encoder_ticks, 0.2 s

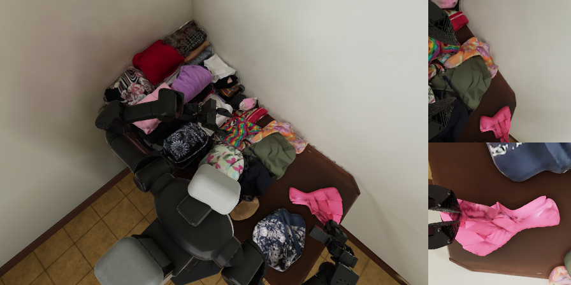R joints 10 -43 -30 -101 34 -23 70, 450 -486 108, 59 15 -80, 79 13 60, 11. L joints 16 85 39 -137 95 47 -3, 437 178 342, 60 -61 -51, -74 -67 -7, 81. Camera 4 -98 1250, 30 28 -91, 68 -73 0
2157,1553,1710,902,2434,1783,2842,11,2228,3016,2493,489,3128,2588,2014,81

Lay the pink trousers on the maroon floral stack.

2042,1462,1780,893,2357,1877,2988,0,2226,3083,2485,491,3120,2529,1958,80
